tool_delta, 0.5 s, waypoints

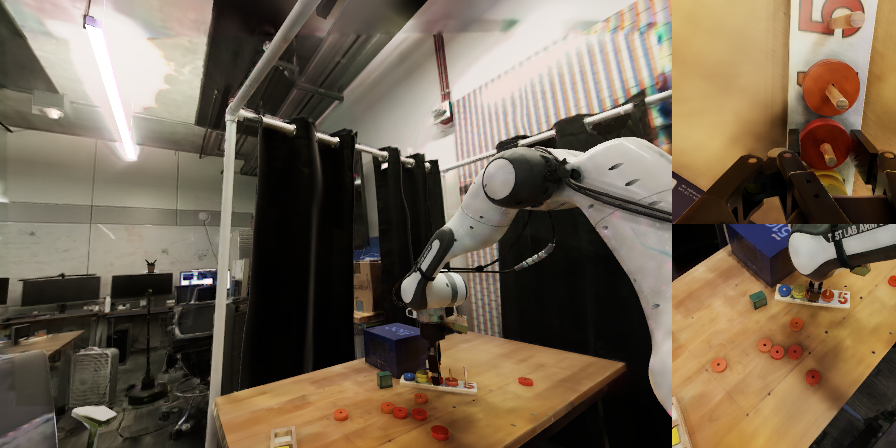R 283 354 873, 0 100 0, -40 1 -91, 36. Camera 379, 1 -14 99, 100 5 0

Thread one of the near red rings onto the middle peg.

R502503501499500501469
